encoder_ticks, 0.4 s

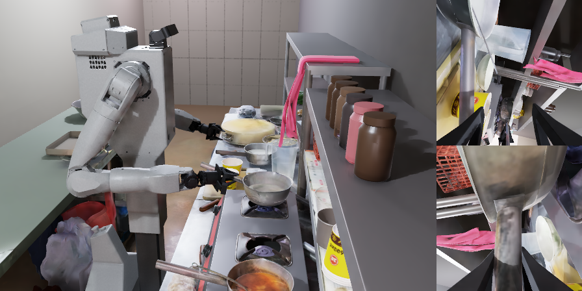R joints 29 -16 2 121 -110 -16 -9, 447 -169 228, 89 43 -13, -17 5 -98, 24. L joints -50 40 29 -93 130 50 21, 329 544 176, 87 -49 -12, 20 12 97, 49. Camera 522 -1758 953, -9 94 -34, 100 9 0
2382,1864,2071,3430,795,1870,1940,24,1480,2499,2376,992,3526,2612,2292,49

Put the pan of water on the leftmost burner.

2380,1863,2076,3405,794,1871,1935,0,1483,2500,2374,993,3526,2611,2292,50
